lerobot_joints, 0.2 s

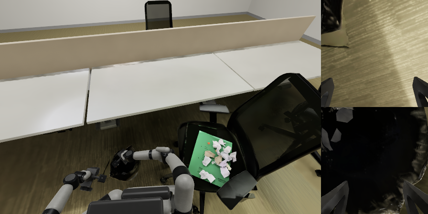R joints -52 -12 -88 -71 -19 34 -48, 387 238 303, 19 26 -95, 67 67 32, 62. L joints -88 118 -102 -126 -14 -10 -63, 174 379 460, 0 -1 -100, -98 17 0, 89. Camera -117 -48 1466, 68 -4 -73, -6 -100 0
{"right_j1.pos": -52.0, "right_j2.pos": -12.4, "right_j3.pos": -87.5, "right_j4.pos": -71.2, "right_j5.pos": -19.2, "right_j6.pos": 34.0, "right_j7.pos": -47.5, "right_grip.pos": 69, "left_j1.pos": -88.5, "left_j2.pos": 118.3, "left_j3.pos": -101.6, "left_j4.pos": -126.0, "left_j5.pos": -14.3, "left_j6.pos": -9.9, "left_j7.pos": -62.9, "left_grip.pos": 99}

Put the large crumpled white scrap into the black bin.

{"right_j1.pos": -52.3, "right_j2.pos": -11.9, "right_j3.pos": -87.4, "right_j4.pos": -71.7, "right_j5.pos": -19.0, "right_j6.pos": 34.3, "right_j7.pos": -47.6, "right_grip.pos": 70, "left_j1.pos": -88.5, "left_j2.pos": 118.3, "left_j3.pos": -101.6, "left_j4.pos": -126.0, "left_j5.pos": -14.3, "left_j6.pos": -9.9, "left_j7.pos": -62.9, "left_grip.pos": 99}
